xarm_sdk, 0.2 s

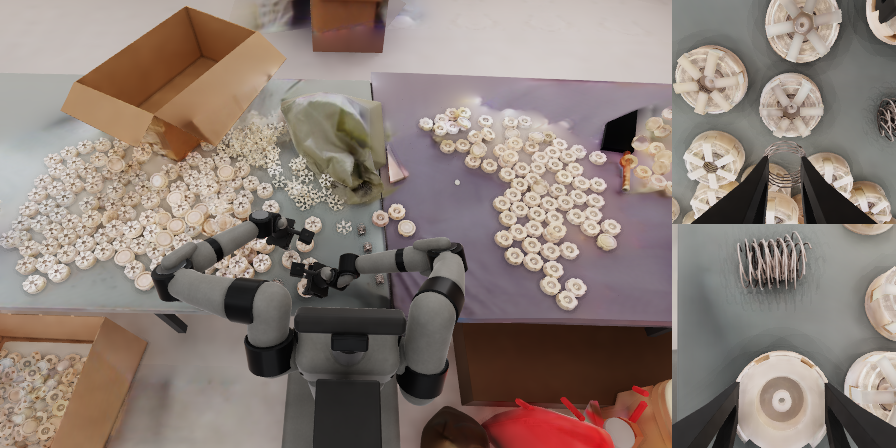R 298 130 41, 6 57 -82, 100 -9 1, 51. L 417 203 102, -2 -9 -100, -97 26 0, 20. Camera -188 19 1233, 52 1 -85, 3 -100 0
right.set_servo_cartesian([297.9, 130.2, 40.6, 179.3, -35.1, 85.3])
right.set_gripper_position(483)
left.set_servo_cartesian([417.1, 203.4, 102.0, -179.9, -5.2, -105.0])
left.set_gripper_position(188)

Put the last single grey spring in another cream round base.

right.set_servo_cartesian([292.7, 130.5, 22.3, 180.3, -34.8, 85.3])
right.set_gripper_position(417)
left.set_servo_cartesian([417.0, 203.4, 102.0, -179.9, -5.2, -105.0])
left.set_gripper_position(124)
